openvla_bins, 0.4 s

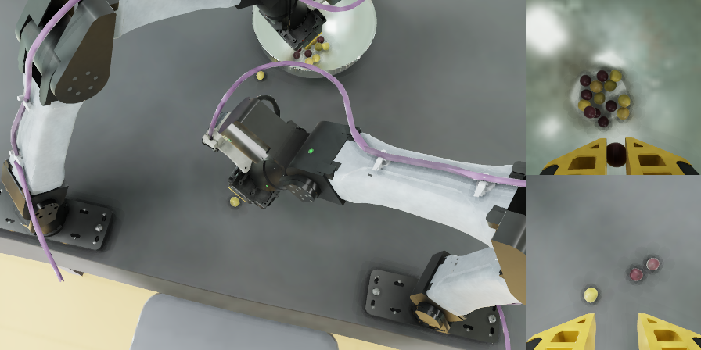R -24 -1 826, -38 6 92, 57 -77 28, 23. L 70 -240 898, 36 7 93, 58 76 -28, 7. Camera 858, 0 -35 -94

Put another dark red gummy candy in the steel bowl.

124 145 153 118 143 116 65 153 126 163 125 124 130 7
